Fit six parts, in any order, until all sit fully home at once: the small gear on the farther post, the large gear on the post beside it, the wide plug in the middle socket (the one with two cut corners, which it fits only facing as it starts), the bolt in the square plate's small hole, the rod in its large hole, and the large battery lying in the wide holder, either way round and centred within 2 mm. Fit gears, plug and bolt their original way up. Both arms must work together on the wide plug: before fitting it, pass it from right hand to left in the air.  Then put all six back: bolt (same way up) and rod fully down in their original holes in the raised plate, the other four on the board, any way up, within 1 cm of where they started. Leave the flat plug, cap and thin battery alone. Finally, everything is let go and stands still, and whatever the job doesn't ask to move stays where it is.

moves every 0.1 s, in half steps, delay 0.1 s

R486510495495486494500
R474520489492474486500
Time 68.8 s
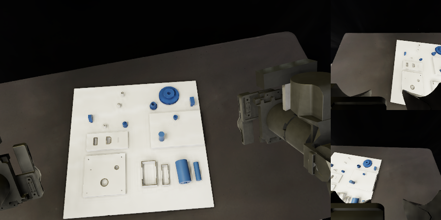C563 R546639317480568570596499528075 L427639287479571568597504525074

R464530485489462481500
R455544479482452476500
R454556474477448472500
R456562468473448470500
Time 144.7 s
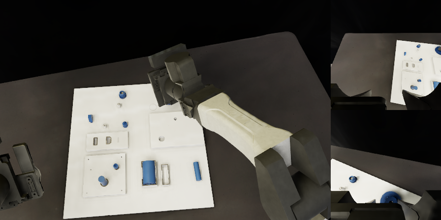C563 R498681360463564567588501548052 L427639287479570568597504525074

R509466508518498504500
R506468508516498505500
R504468509515498504500
R502470509515498504500
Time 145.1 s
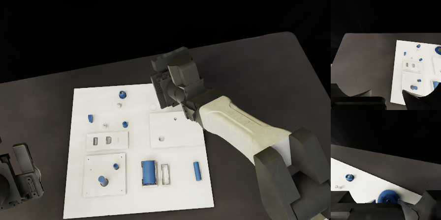C563 R499683360463564568588501548052 L427639287479570568597504525074

R503476508514498502500
R504480505512498503500
R504480502511498502500
R504478502511498502500
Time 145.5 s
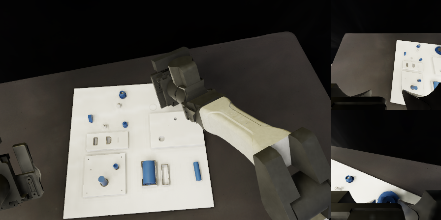C563 R498683360462562569588501548052 L427639287479570568597504525074

R504476502511498502500
R504476502511498502500
R504476502508498501500
R504472505508498501500
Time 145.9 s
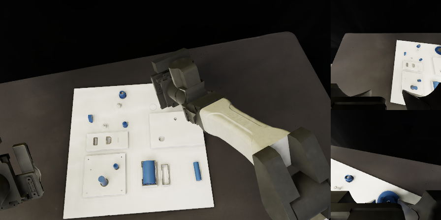C563 R499684360462562569588500548052 L427639287479570568597504525074

R500466507510500503500
R500470507508500504500
R500478503
R500492500
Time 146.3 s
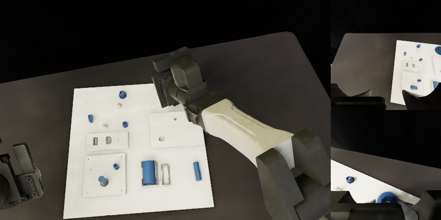C563 R499680361461558571587499549052 L427639287479570568597504525074

R500506497
R502512496
R502510496
R500510497
R500510497
R500510497
R500508497
R500510497
R500508497
R500508497
R500508497
R500508497
R500508497
R500508497
R500508497
R502516499
R502522499
R502520499
R503526500
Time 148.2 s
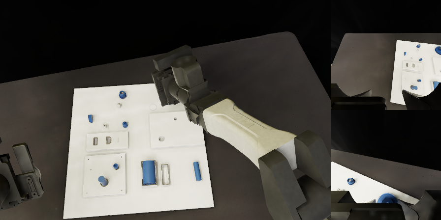C563 R499679361461558572587499548052 L427639287479570568597504525074

R502528503
R501528504
R502532506
R500532507
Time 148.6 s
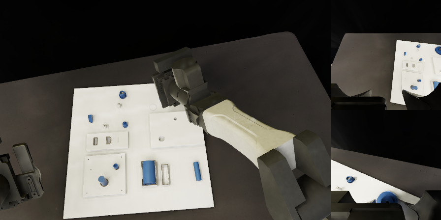C563 R499681360461559571588499548052 L427639287479570568597504525074

R500528510
R498520511
R497512512
R497508512
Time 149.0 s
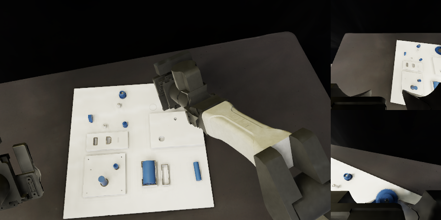C563 R500684360462560570588499548052 L427639287479570568597504525074

R497508512
R499508508
R499506506
hold
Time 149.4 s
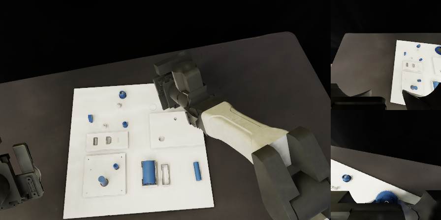C563 R500685361462559571588499548052 L427639287479570568597504525074

hold
hold
hold
hold
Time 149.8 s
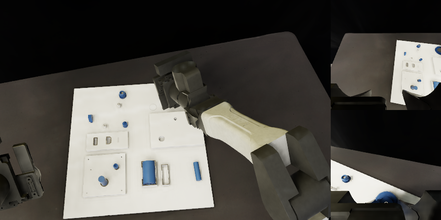C563 R499685362461558572588499548052 L427639287479570568597504525074

R499500498499500498460
R499500498499500498460
R499500498499500498462
R499500498499500498471
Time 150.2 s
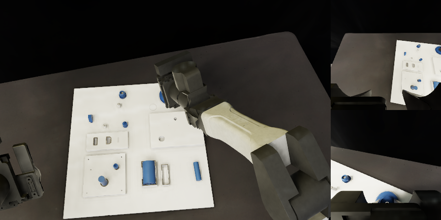C563 R499685362461558572588499548030 L427639287479570568597504525074

R499500498499500498471
R499500498499500498471
R500500500
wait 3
R502482499
R502464499
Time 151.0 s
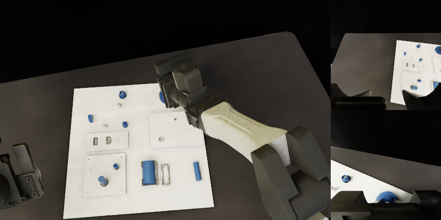C563 R499685362461558571588499548030 L427639287479570568597504525074

R500448500
R500432500
R500416503
R500402503508500504490
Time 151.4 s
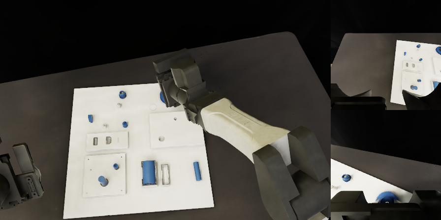C563 R500684361463562569588499548030 L427639287479570568597504525074

R495390504511500504490
R492380503512500506490
R474388499513498508490
R457402492513494508490
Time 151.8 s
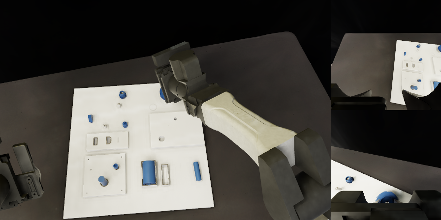C563 R500678361463563568588499548030 L427639287479570568597504525074

R431420481513488508490
R413434473513484508490
R417442475513486508490
R415450479510486507490
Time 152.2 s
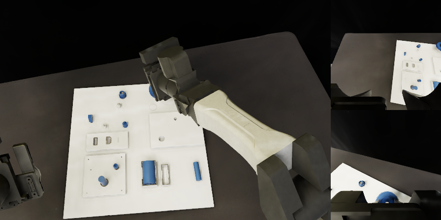C563 R490672359458561567584499554030 L427639287479570568597504525074

R417460482509486506490
R411470484509486506490
R437488485505490504490
R436500480504488502490
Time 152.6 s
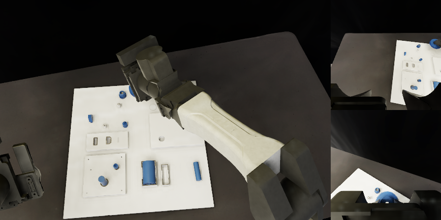C563 R475667355450556566579499561030 L427639287479570568597504525074

R431502481504486502490
R435494486505488504490
R435498483505488504490
R443504483505490504490
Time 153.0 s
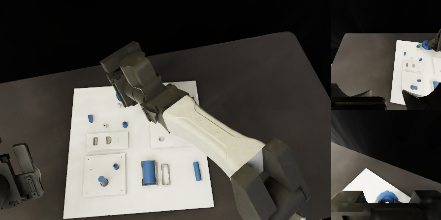C563 R468669353447556563576499565030 L427639287479570568597504525074

R457502489505494504490
R472510496505496504490
R481508501506498505490
R485506506508500507490
